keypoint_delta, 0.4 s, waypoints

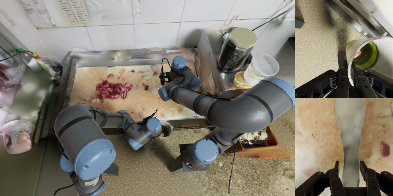R 164 988 571, 0 100 0, 2 0 100, 45. L 55 1100 289, 9 99 9, 72 -13 68, 8. Camera 1058, -1 89 46, 100 1 0

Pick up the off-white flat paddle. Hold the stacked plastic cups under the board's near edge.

R576530652500499537502499458 L500500500494501495506499506
